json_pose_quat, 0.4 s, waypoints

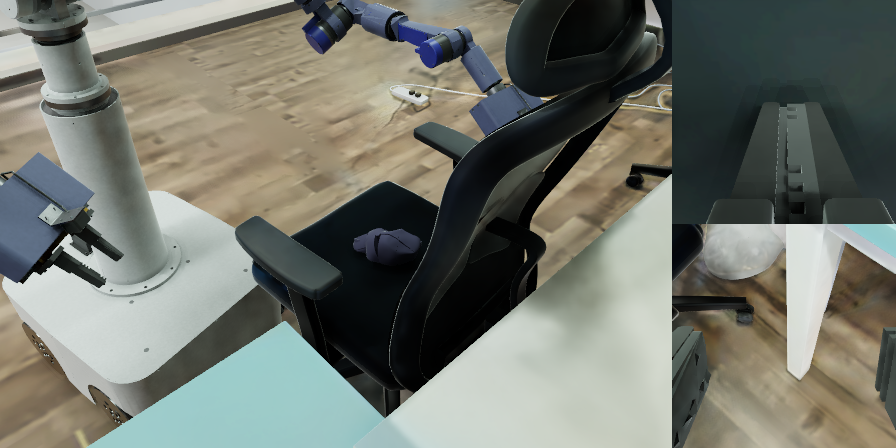R 374 -299 875, 63 34 -70, 48 -88 1, 41. L 702 435 796, 79 -18 -58, -23 -97 -1, 0. Camera 906 -510 1353, -46 62 -64, 80 60 0
{"right": {"position": [0.374, -0.299, 0.875], "rotation": [0.092, -0.894, -0.228, -0.374], "gripper": 0.041}, "left": {"position": [0.702, 0.435, 0.796], "rotation": [0.049, 0.882, -0.105, 0.456], "gripper": 0.000}}

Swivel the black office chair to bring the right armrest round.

{"left": {"position": [0.713, 0.414, 0.796], "rotation": [0.063, 0.878, -0.128, 0.457]}}
